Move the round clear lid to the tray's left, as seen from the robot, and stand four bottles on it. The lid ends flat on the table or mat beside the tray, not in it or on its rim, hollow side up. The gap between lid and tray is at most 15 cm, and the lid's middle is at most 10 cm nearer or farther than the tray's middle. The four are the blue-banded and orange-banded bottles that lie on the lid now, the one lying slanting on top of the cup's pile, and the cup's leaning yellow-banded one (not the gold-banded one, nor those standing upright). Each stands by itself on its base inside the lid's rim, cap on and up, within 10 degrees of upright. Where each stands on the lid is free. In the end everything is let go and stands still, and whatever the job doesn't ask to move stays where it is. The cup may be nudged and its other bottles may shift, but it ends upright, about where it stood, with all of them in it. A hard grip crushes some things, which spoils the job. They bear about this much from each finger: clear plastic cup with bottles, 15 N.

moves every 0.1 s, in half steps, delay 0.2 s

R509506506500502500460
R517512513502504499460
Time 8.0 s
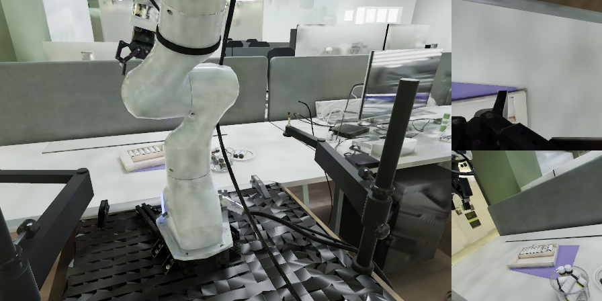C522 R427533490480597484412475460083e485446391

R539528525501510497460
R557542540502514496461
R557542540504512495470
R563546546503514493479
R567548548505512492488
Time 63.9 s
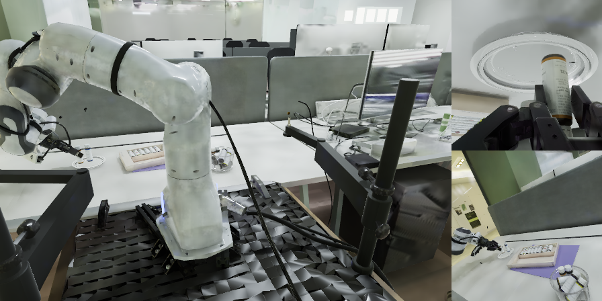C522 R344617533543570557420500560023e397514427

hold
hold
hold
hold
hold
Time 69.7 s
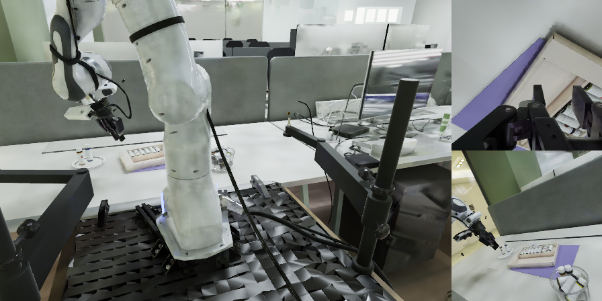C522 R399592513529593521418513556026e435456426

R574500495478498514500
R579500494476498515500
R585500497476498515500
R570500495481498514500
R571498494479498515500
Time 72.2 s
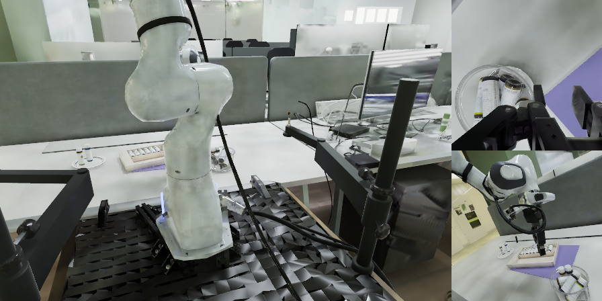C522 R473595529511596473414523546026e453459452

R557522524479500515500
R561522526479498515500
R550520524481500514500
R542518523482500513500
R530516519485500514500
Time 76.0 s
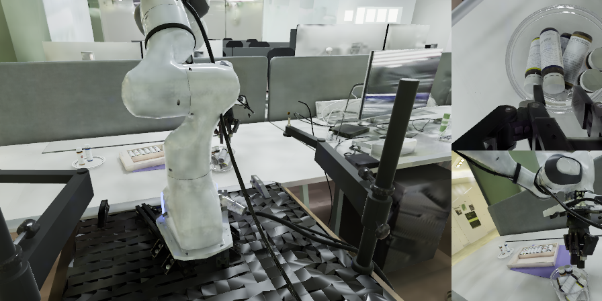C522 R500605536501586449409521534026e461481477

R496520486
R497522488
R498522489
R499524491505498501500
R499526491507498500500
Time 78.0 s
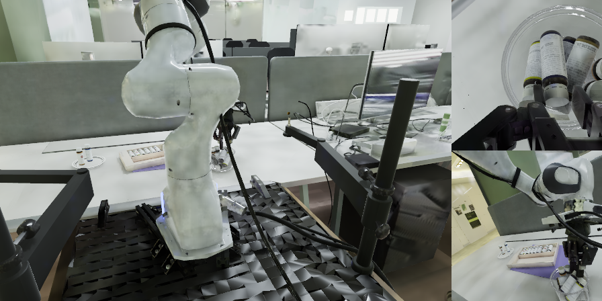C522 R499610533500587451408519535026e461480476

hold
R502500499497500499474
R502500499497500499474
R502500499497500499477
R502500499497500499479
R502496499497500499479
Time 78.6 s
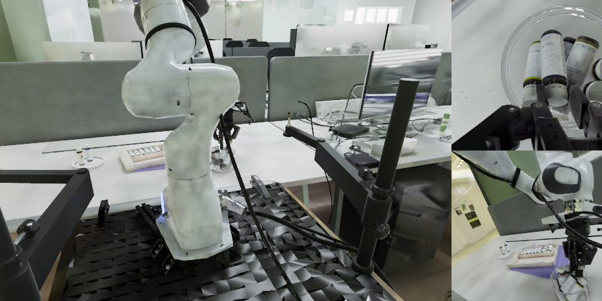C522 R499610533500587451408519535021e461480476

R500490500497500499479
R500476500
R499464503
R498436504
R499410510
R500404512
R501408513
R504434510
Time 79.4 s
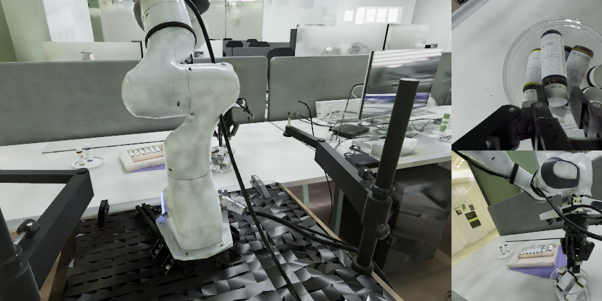C522 R498605533499587450408518534021e462477475

R504458507500502493490
R507478503499502491490
R508486502498502492490
R507488500498502492490
R508488502498502492490
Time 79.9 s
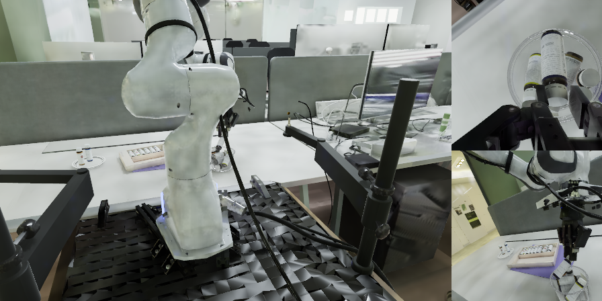C522 R497597534498587451407517533021e463473471

R507488503500502493490
R505490504
R503494505
R502496503
hold
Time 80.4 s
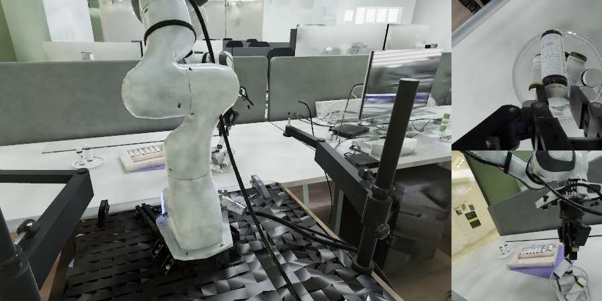C522 R498595534500587450408520534021e462473471

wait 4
R487500501503498501490
R474498500505496501490
R444496501513494502490
R420494500520490502490
R422496499520492502490
R413496492524492502490
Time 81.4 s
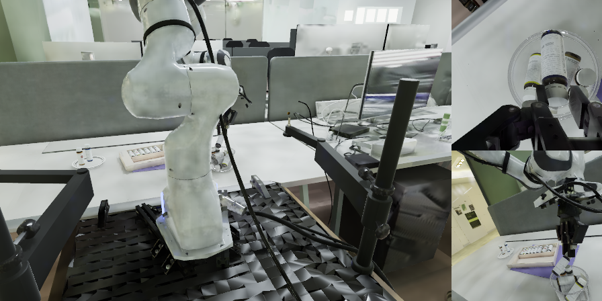C522 R495594535502588452408520533021e461472470

R410496491527490502490
R407498489529490501490
R426498487523492503490
R424498488523492503490
R422500491525490503490
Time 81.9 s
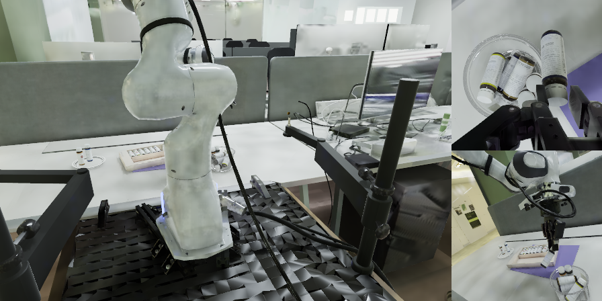C522 R479593536504593463406516529021e456465461

R413502492530490503490
R428502490524492502490
R424502488524492502490
R422504491525492503490
R414504494528490504490
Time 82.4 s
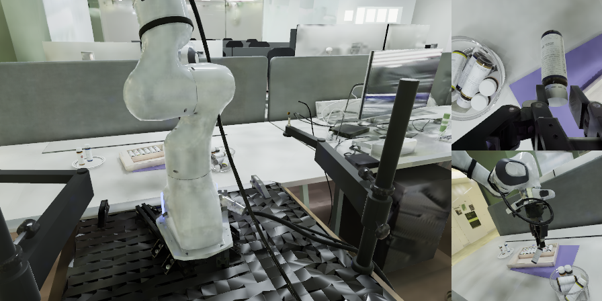C522 R464592536506597475404512525021e454460454

R432504492523492503490
R429504492523492503490
R426504494524490502490
R415504496527490502490
R432504492523492503490
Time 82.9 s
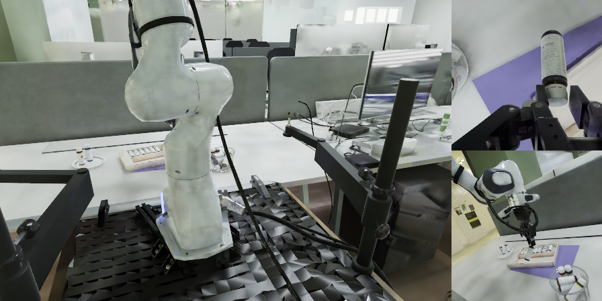C522 R449593536506599488402509520021e453457448

R429504492523492503490
R426504494525490503490
R418502496528490504490
R433502494523492503490
R430502493523492503490
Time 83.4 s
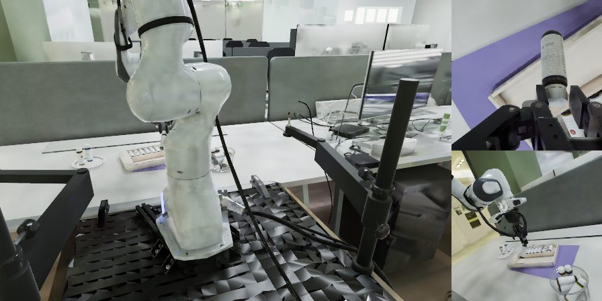C522 R436593536506600499401506515021e450456445

R427502495525492503490
R416504497528490504490
R433506494521492504490
R431508495521490504490
R428508502524490502490
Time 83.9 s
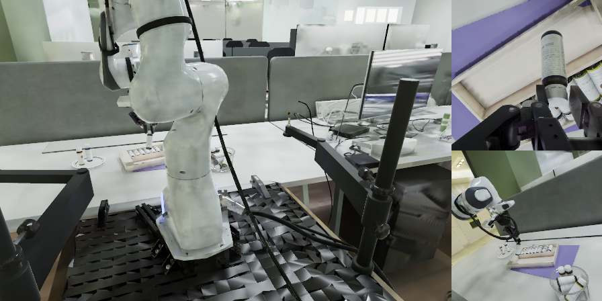C522 R418593536505599515401504509021e446456441

R420510507527490502490
R437514504523492503490
R433516506524492502490
R431516509526490500490
R421514513528490499490
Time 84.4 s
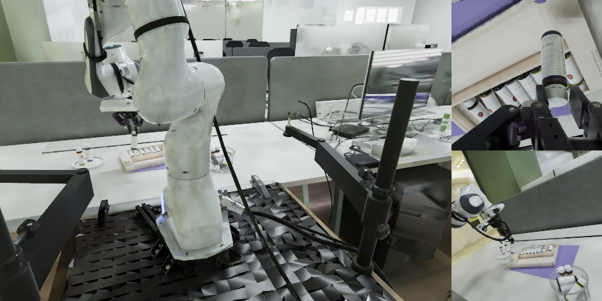C522 R403593534502596526400501504021e440457438

R435514512522492501490
R429516515524490502490
R424516521526490500490
R415516522529488501490
R430514519524490502490
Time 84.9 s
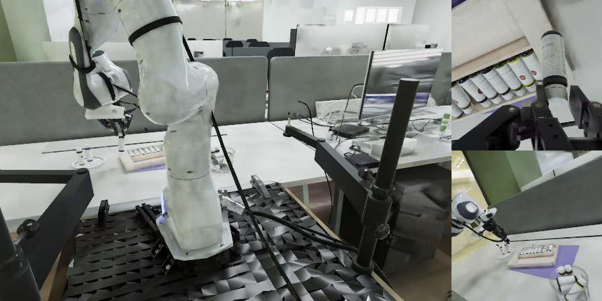C522 R390594533500593538400501498021e431461434

R425516520526490500490
R422516522528488499490
R411516524531488500490
R429514522524490502490
R434524522524490502490
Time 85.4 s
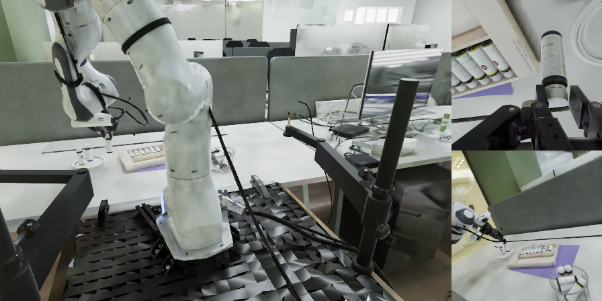C522 R375596533498587549400501493021e420468429

R442528524523492503490
R447528525523492503490
R455524523518494503490
R466526521515494502490
R475524520512496504490
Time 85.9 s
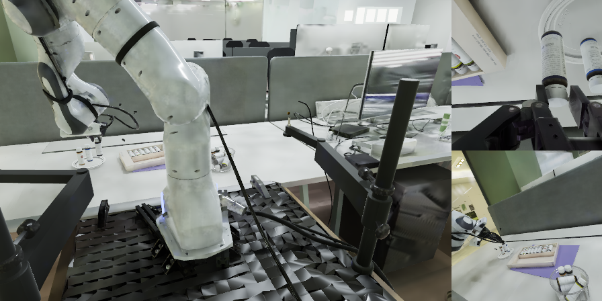C522 R365600534495582556401503488021e411477423

R482522520509496504490
R487520517509498504490
R485520514508498505490
R488514512508498505490
R489514509506498506490
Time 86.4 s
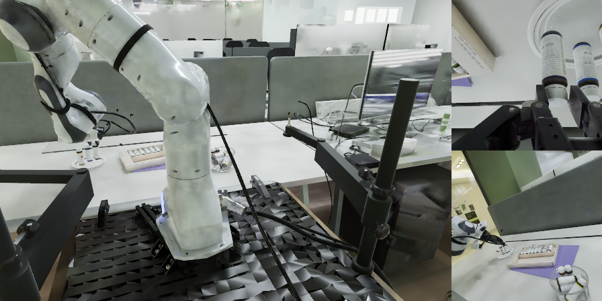C522 R361605535495580560401504486021e406484422

R491516508506498506490
R493518507506498506490
R493514507506498506490
R493510507503498505490
R493506507503498505490
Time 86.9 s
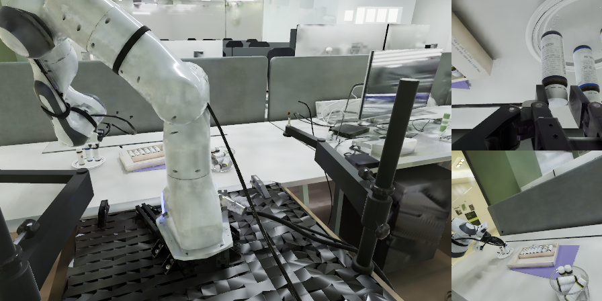C522 R360607535495579561401505486021e405487422

R493504507503498505490
R493504507503498505490
R494504506503498505490
R496504505
R498504504
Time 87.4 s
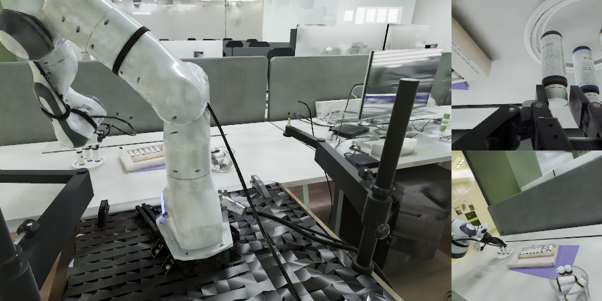C522 R360608536495579561401504486021e404488422

hold
hold
hold
hold
hold
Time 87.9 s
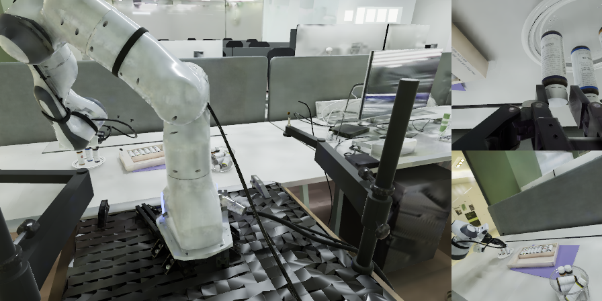C522 R359608536493578562401502486021e403490422

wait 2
R498506501
R497512502
R495518503
R496520505
R498516504
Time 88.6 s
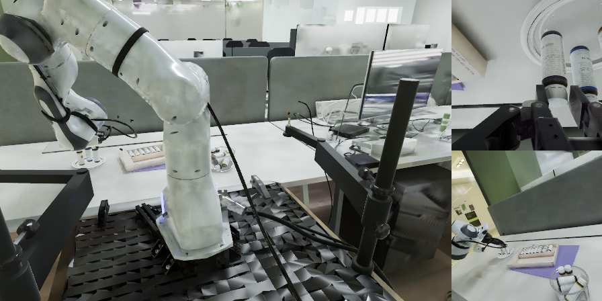C522 R359609536493578562401503485021e403490422

R498512504
R499508503
R499508503
R499508503500500500516
R499508503500500500516
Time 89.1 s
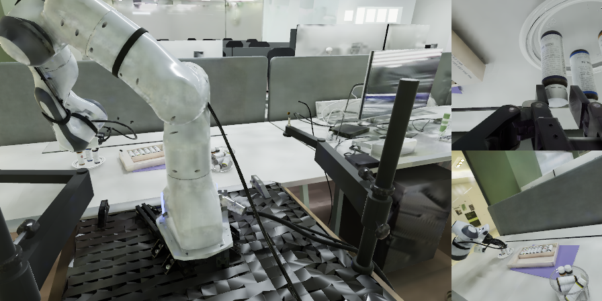C522 R359610537493578562401502485021e403491423

R500508500500500500516
R500506500500500500509
R500498496
R499488491
R502472480
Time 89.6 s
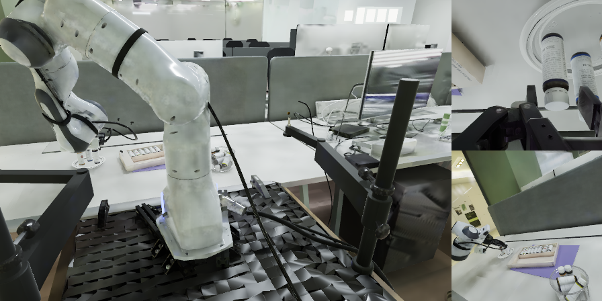C522 R359611537493578562401503485037e403491423

R505458469
R524446459497502499490
R546438449493506500490
R577448450486508499492
R603458454481510500500
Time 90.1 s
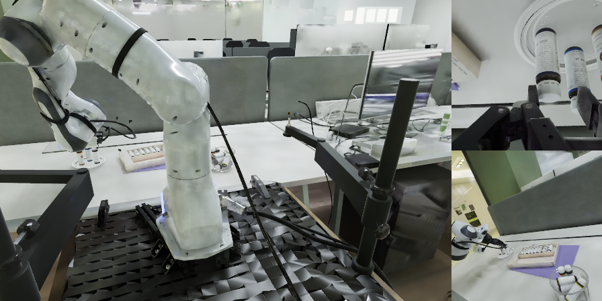C522 R358608536492577563401502485031e403490422

R604468462481510500500
R608476467478510499500
R608482469478510502500
R610488468476510503500
R586490468479506504500
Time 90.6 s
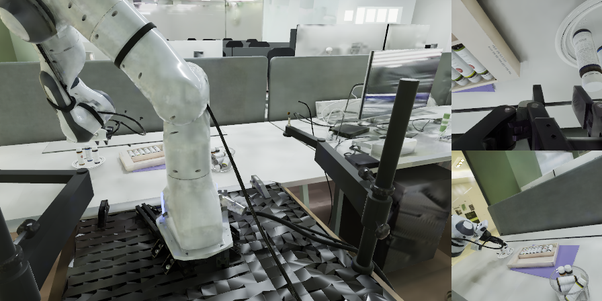C522 R372603533495581558400501491027e410479423

R583490468479506504500
R584490465477506505500
R594492466476506503500
R578490466479504504500
R582488466479504504500
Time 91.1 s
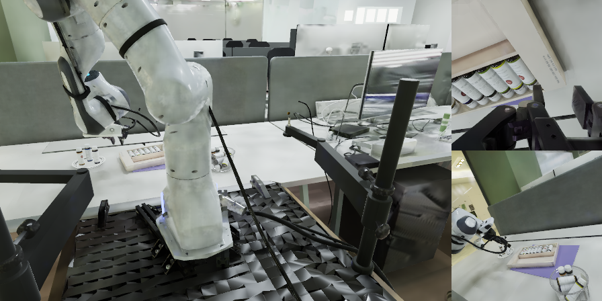C522 R388603533498586550400499498027e419471430

R586488464479504504500
R596490462476506503500
R579490464479504501500
R581488464478504502500
R585490462477506500500
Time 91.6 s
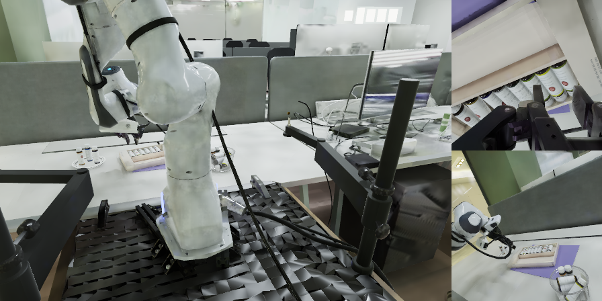C522 R404603534498590543400496503027e430464439

R595492460475506501500
R579490464478504499500
R581488464479504501500
R584490461477506500500
R594492459475506501500
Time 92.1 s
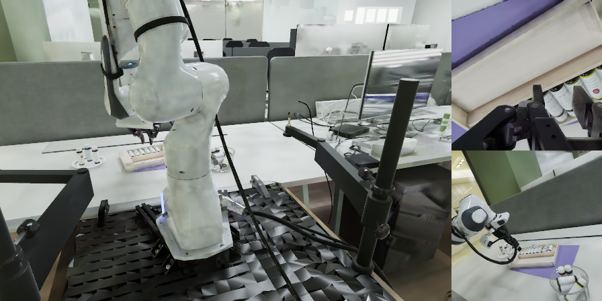C522 R419603534498594534400495508027e443459445

R578492462479506501500
R580490463479506501500
R581492460478508502500
R590494459475508501500
R573492462479506501500
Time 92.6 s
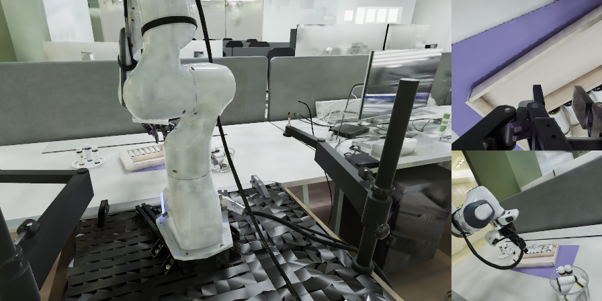C522 R434603533498597525401495513027e454456448

R576492463479506501500
R576492463478508502500
R585494462476508503500
R568492465480506503500
R569492472480506503500
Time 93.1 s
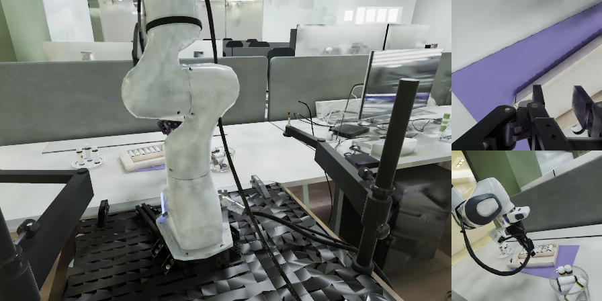C522 R447603533499599517402495519027e461455449

R571492471479508504500
R579494473476508503500
R564494475479506504500
R568492477479508504500
R574494476479508504500
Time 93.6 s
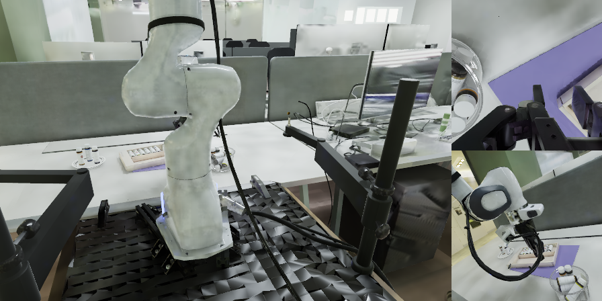C522 R464603531498600507403496524027e468454449

R584496477476510503500
R568498477480508503500
R572500480478508502500
R574504478478508502500
R579506480476508503500
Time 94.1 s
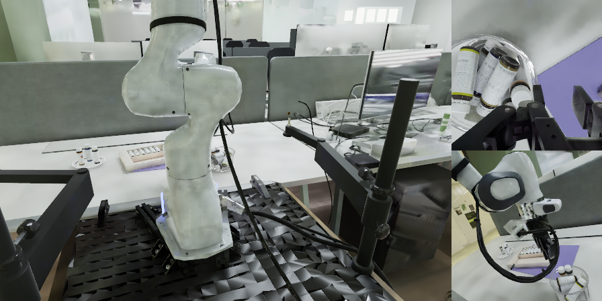C522 R479602531496600499405497530027e472454450

R568506482478508502500
R562506483480506503500
R551504483482506502500
R545504482482506502500
R538502482482504502500
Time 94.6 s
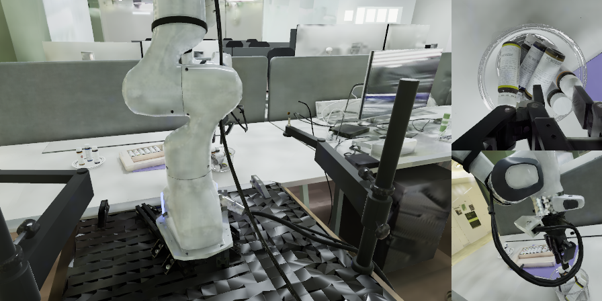C522 R492602530495599491406498534027e476456453

R533502482484504500500
R528502481487504501500
R524502481487502501500
R522500479487502501500
R522500479487502501500
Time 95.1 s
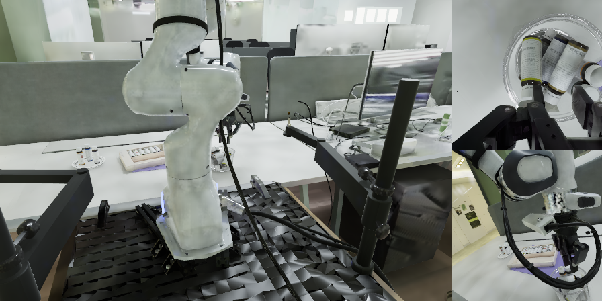C522 R499602530494599487407499537027e478457456

R522500479487504501500
R517500478488502500500
R511500479488502500500
R505498478490502499500
R504498479490502499500
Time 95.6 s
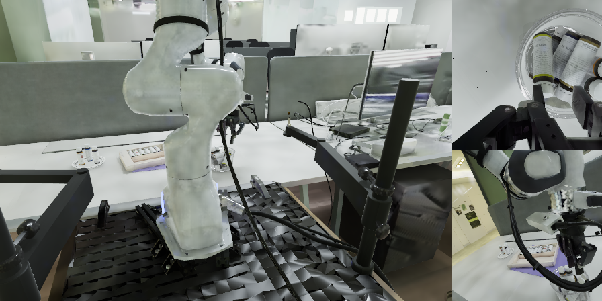C522 R502603530493599484407499538027e479458457

R503498477490502499500
R503498477490502499500
R503498482492500498500
R503498489
R500498493
